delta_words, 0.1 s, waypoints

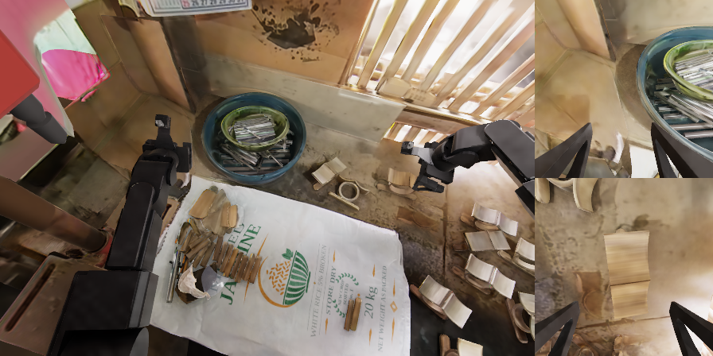R 444 584 350, -3 99 14, 41 -12 90, 87. L -240 511 394, -6 52 85, 99 13 -1, 57. Base. Camera 726, 1 87 50, 100 -1 0

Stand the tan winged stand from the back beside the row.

R left 2 down 2 away 6 ccw 1 open 1 L right 0 tipaway 0 open 1 B500500500
